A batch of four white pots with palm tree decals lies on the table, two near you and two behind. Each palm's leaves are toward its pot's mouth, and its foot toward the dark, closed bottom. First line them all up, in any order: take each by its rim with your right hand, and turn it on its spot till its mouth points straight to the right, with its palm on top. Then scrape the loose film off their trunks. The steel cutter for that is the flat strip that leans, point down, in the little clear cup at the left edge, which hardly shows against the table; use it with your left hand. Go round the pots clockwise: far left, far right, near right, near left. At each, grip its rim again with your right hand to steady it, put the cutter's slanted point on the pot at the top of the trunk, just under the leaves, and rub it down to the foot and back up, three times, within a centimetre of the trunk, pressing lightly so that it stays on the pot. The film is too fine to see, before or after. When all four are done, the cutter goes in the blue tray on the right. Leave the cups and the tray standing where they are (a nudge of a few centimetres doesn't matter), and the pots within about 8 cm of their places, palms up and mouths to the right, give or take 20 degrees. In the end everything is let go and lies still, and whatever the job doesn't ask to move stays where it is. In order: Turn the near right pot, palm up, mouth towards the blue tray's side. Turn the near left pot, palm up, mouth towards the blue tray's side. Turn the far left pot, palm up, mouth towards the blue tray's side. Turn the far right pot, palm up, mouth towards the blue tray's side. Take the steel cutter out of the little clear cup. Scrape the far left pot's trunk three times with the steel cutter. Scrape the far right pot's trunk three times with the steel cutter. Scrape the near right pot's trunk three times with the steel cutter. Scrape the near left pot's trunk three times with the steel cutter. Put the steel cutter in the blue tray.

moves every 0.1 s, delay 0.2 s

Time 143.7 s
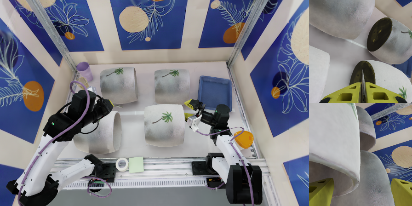C560 R534690356414510550510407536063 L443660344525567570582447522003

R515489491494495501500 L457501491493503519498
R512489501490498502500 L457500488492504519498
R510488508487500502500 L457498486492504518498
R503480508489500502500 L462502484492504515498
R496474506490500502500 L469507483491505513498
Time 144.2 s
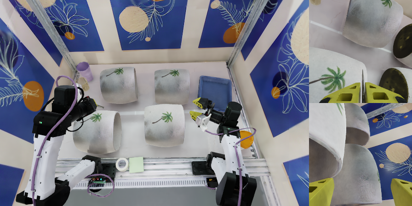C560 R542683356415512552510408538063 L424659344506574567591468527003

R493473504493501502500 L477510483491505510498
R481474502493501501500 L488506487493505506498
R471478502492502501500 L496503490496504503498
R471483502492502501500 L500501492497503501498
R471487503492504500500 L500501493
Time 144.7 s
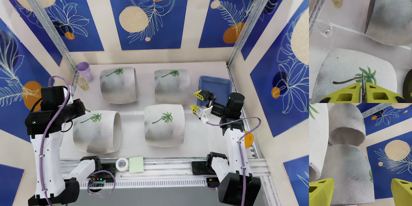C560 R538673358415516550509411544063 L415661341498579562595482526003

R469491504491505500500 L500501494497500499498
R470493503492505500500 L499501494497499499498
R469492503492506500500 L499500495
R468492505492507500500 L499499497
R462491504493506500500 L500498498
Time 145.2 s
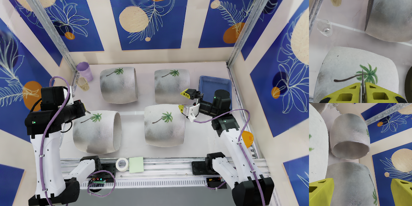C560 R524670356415522548506414551063 L415662340498580560595483525003

R475494508494507500500
R476495508494508500500
R471494507494508500500
R460492503494506500500
R472492505496506501500
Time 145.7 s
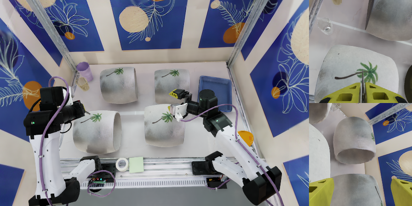C560 R508670354417529547504418557063 L415661339498580560595483526003

R474494506496508502500
R470494505496508502500
R459493501496506502500
R470490504498505503500
R471490505498507503500
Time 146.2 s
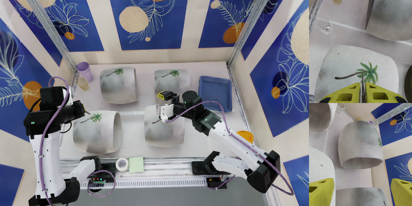C560 R495671351419535546501422562063 L415661339498580560595483526003

R467490504498507504500
R456491500498506504500
R468493501498505504500
R469493503499507505500
R465491503499507506500
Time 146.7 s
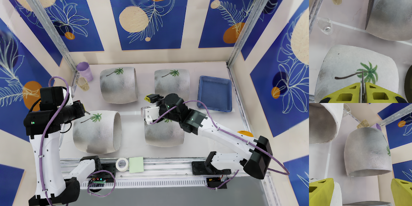C560 R482674349422541547500425566063 L415661339498580560595483526003

R455493499499506506500
R452500498498506506500
R455504500498507507500
R456505502498507508500
R458508503499507508500
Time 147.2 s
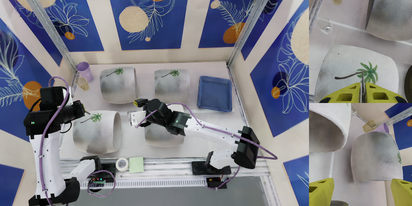C560 R469680346425546548499427568063 L415661339498580560595483526003

R460511504499506509500
R464511504499506509500
R471504505500505510500
R473499507501504510500
R474496508501503511500
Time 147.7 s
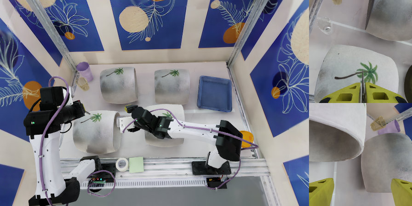C560 R458692345429550550500430571063 L415661339498580560595483526003

R475497508501503510500
R476498507501502509500
R478496506501502509500
R480493505501502509500
R480491505501501509500
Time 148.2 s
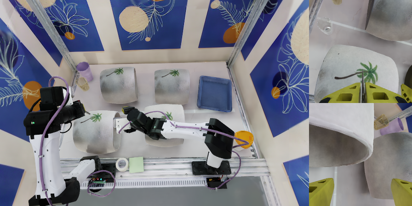C560 R454697347430549551503430571063 L415661339498580560595483526003

R480490506501501509500
R480491507501501509500
R480493507501501508500
R483492506501501508500
R485491505501501508500
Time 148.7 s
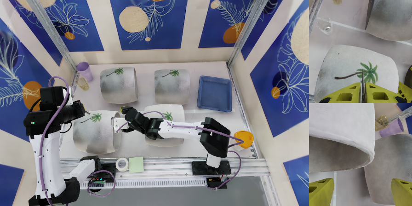C560 R451698348429548552504430571063 L415661339498580560595483526003

R487490504501501508500
R487489504501501508500
R488490504501501507500
R488490504501501507500
R490491503501501507500
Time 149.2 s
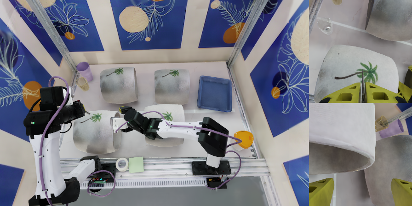C560 R450698348429547552505430571063 L415661339498580560595483526003

R493493502500500505500
R496495501500500503500
R497497501
hold
hold
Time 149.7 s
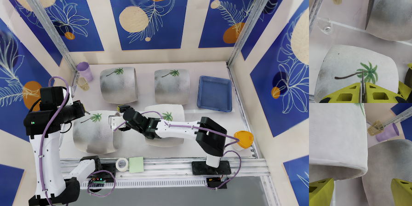C560 R447695349427543553510430570063 L415661339498580560595483526003

R501502499
R501502499
R501502499
R501502499
R501502499
R501502499
R501502499
R501502499
R501502499
R501502500
hold
R501502500
R501502500
R491508508500500499495 L500501501
R482513515500500499495
R478515517501500500494
R481511515501500500494 L500503501
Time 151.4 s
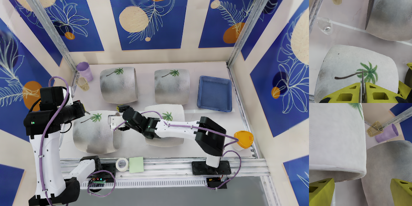C560 R444698350427544553509430571058 L415661339498580560595482526003

R485503513502500502494 L500503501499500500498
R488493510502499504494 L500505501
R492490507502499504494 L500506501497500500498
R495491506502499503494 L500506500
R495492505502499503494 L500506500497500499498
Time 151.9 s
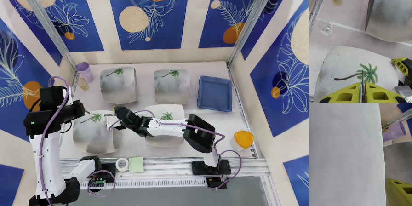C560 R440703353428546553508430571048 L415661340498580560595482526003

R496492505502499503494 L500506500
R496493505502499503494 L500506499
R496494504502499502494 L500507499497500500498
R497495503502499502494 L500507500497500500498
R498497500501500501494 L502511500495500500498
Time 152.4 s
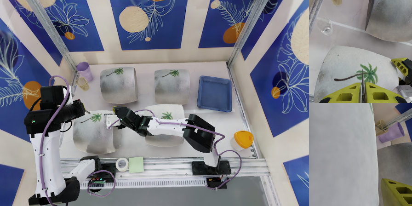C560 R440701354427544553509430571038 L415662340498580560595483526003

R499499500501500500494 L504513499494500500498
R500501500500500500494 L504513499495500499498
R500501500500500500494 L502512498495500500498
R500501500500500500494 L500513498495499500498
R501501500500500500494 L500512498495499500498
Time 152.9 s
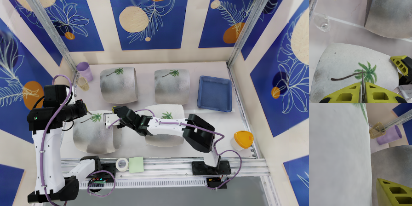C560 R439700354427543553509429570028 L416665341500583556595482526003

R501501500500500500494 L500510498496500501498
R501501499500500499494 L500509498496500501498
R501501499500500499494 L500509498496500501498
R501501500500500500494 L499509498496500501498
R501501500499500500494 L499509498496500501498
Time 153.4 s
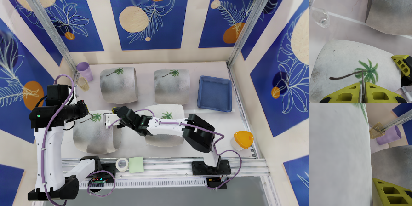C560 R439700354426543553509429570017 L416667341501585553595483527003

R501500499499501500494 L499507498497500501498
R501500499499501500495 L499506498
R500500499499501500495 L499505498
R500500498499500501507 L499505498
L499504498
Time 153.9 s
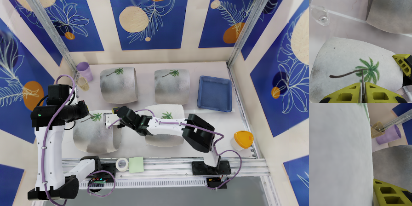C560 R439701355427543553509428569015 L416668340501586552595483527003

L499504498
L499504497
L499503497
L499503496
L499503496
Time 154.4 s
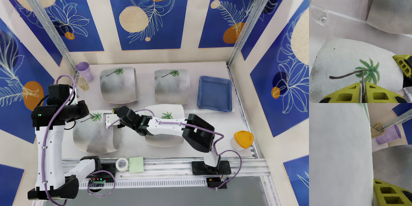C560 R439701355427543553509428569015 L416669341501585552595483527003

L499503496
L499503496
L499503496
L499503496
L499503496
L499503496
L499502496
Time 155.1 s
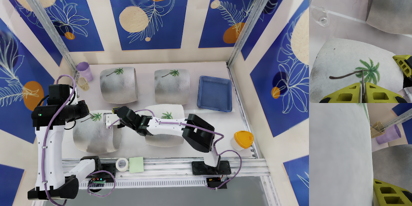C560 R439701355427542553509429569015 L416669341501585552595483527003

L499503496
L499502497
L499502498
L499501498
L499502498
L499501498
L499501498
L500501498
L492498494503495500498
L485495491507490499498
L482495487507488499498
L482496487506488499498
L485497491505489499498
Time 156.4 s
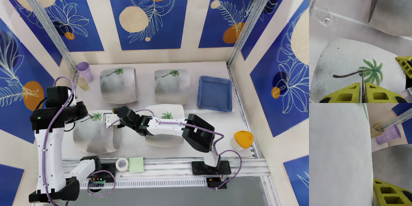C560 R439701355427542554510429570015 L413668338496583555593483533003

L485498493504490498498
L484499494504489499498
L484499496503490499498
L485499499503491499498
L483500502502490498498
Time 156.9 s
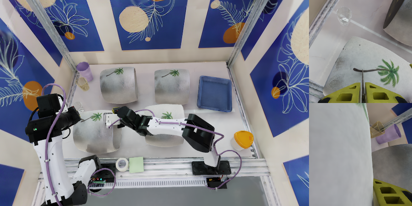C560 R439701355427542554510429570015 L406669333486582556586482548004

L500492506505499496498
L518484511509508495498
L527483515510514495498
L530483516510516494498
L530483518509516494498
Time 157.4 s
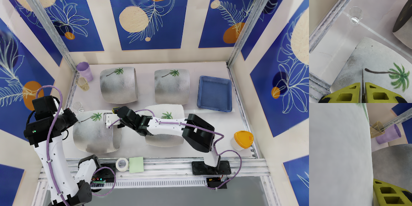C560 R439701355427542554510429570015 L403669332483582554584483552003

L531483519508517493498
L533483522507518493498
L531484524507517493498
L531486525506516493498
L531487524505515493498
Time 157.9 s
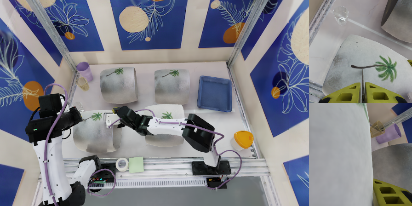C560 R439701355427542554510429570014 L410668335491583556591483539003

L531487524505515493498
L531488523505515493498
L513493514504506495498
L497498504503498498498
L490497498504494498498
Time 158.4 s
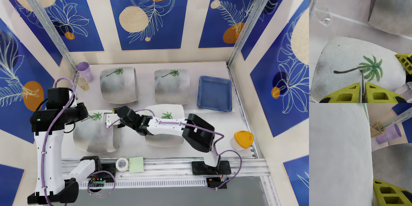C560 R439701355427542554510429570014 L416668339499584554595484527003

L488497496504492498498
L487497494505491498498
L486497492505491498498
L485497491505490498498
L485498491504490498498
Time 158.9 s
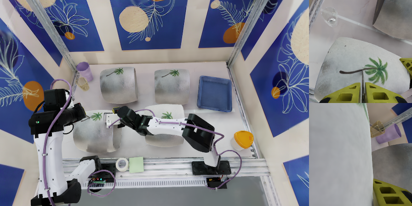C560 R439701355427542554510429570014 L411668337493583556591483537003

L486499494503491499498
L487498496503491499498
L485499500502491499498
L483500502502491498498
L500492506506499496498
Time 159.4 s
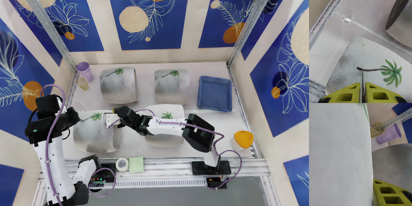C560 R439701355427542553510429570014 L404669332484582555585483550003

L518484511510509495498
L528482515510515495498
L531482517510517494498
L532483519509517494498
L532483521509517493498
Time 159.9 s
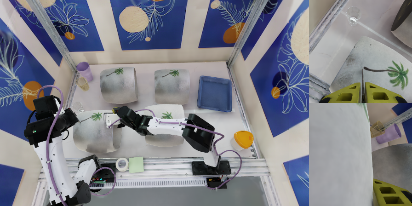C560 R439701355427542553510429570014 L404669332484582554585483550003

L532484523508517493498
L530484525507516493498
L531486526506516492498
L531487526505516492498
L531487524505515493498
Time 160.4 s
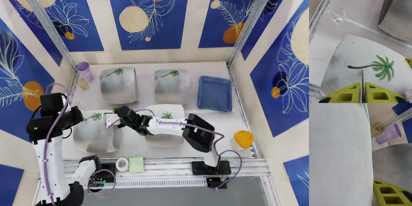C560 R439701355427543553510429570014 L412668335493583556592484536003

L532488523504515493498
L515493513503507496498
L496498504503498498498
L488497497504493498498
L486498495504491498498
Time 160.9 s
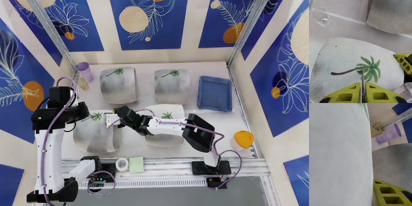C560 R440701355427543553510429570014 L416668340499585553595484527003

L487496493505492498498
L487496491505491498498
L486497491505490498498
L487498492504491499498
L486499494504491499498
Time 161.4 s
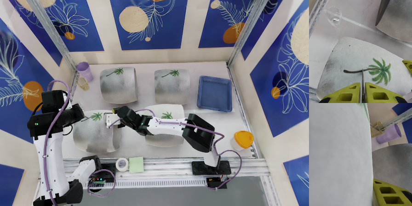C560 R439701355427543553510429570014 L410668336492583556590482540003

L485498496503490499498
L484499499503490499498
L483500502501491498498
L501492506505500496498
L519484511510509495498
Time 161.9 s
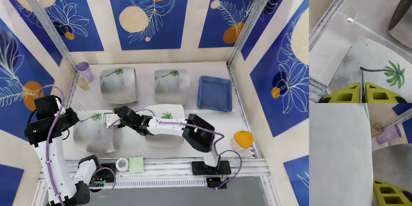C560 R439701355427543553510429570014 L403669331482582554583483553003

L530482516510516495498
L535482518510519494498
L535482521509519493498
L535483524508519493498
L536484527506519493498
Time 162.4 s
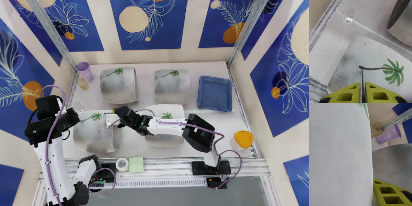C560 R439701355427543553510429570014 L408668333488582556588483544003

L535486529505519492498
L534487528504517492498
L534488526504516493498
L525476524511512495498
L514463522518506496498
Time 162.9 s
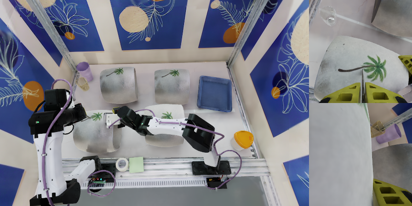C560 R440701355427543553510429570014 L416668339498584554595484528003

L505464517517502497498
L503467515516501497498
L502472513514501498498
L499477511511500499498
L499477511511500499498
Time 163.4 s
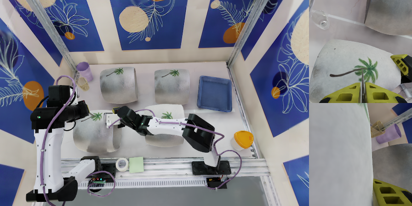C560 R440701355427543553510429570014 L417667340500584554595484525003

L500476512512500499498
L502475514513501499498
L503474515514501499498
L503474516514501498498
L504474516514502498498
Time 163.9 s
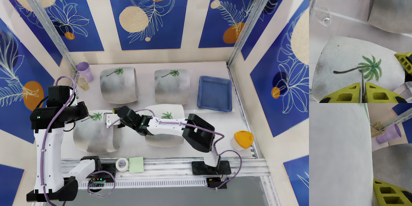C560 R440701355427543553510429570014 L416667339498585552595486527003

L504476515513502498498
L504481514511502498498
L504486513509502498498
L504490510507502498498
L503493507505501498498
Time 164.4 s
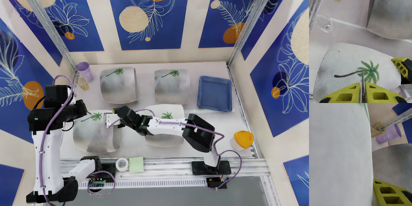C560 R440701355427543553510429570014 L416663341498581559595484526003

L502495504503501499498
L501497502
hold
hold
hold
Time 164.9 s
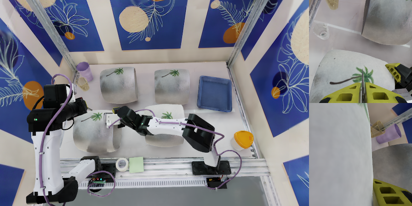C560 R440701355427543553510429570014 L417661343500578563595481524003

L499502500
hold
hold
hold
hold
hold
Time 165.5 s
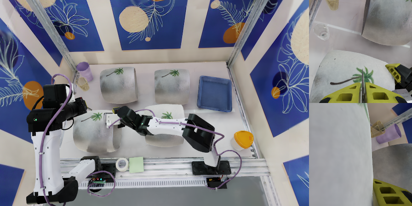C560 R440701355427543553510429570014 L417661343500578563595482524003

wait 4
R500500500500500500540 L506501501501504498498
R500500499500500500540 L511501503503508497498
R501500500501500500532 L519500506505514495498
R501500501501501499510 L525500508508519494498
R502499502501501499506 L529499509509522492498
R502500502 L532497510510524492498
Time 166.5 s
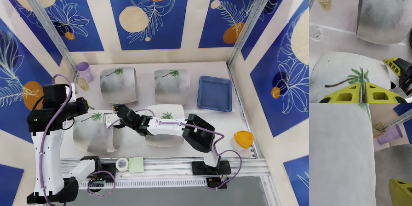C560 R439701355426543552510430571063 L420661344509576564596477514003

R501499502 L533496511511525491498
R501499502 L534496510512525491498
R511494492 L532496509511524491498
R522488483499501499500 L532494507511524492498
R525488480 L526493506510519493498
